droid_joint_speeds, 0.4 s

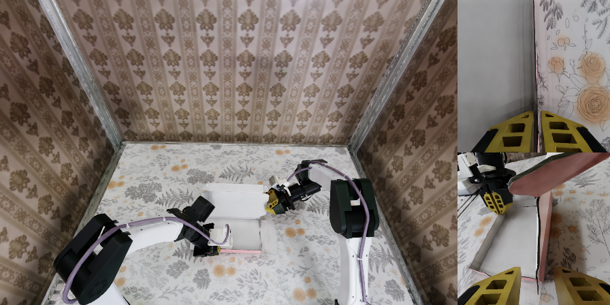R joints 5 132 97 -76 -66 -101, 364 -118 91, -24 89 -38, 96 17 -21, 27. L joints -36 97 49 -24 24 51, 225 55 27, -3 -49 -87, -100 2 2, 1. Camera -81 7 856, 67 2 -74, 3 -100 0

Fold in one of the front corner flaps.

[0.00, 0.00, -0.01, 0.00, 0.00, 0.00, 0.70, 0.00, 0.00, 0.00, 0.00, 0.00, 0.00, 1.00]
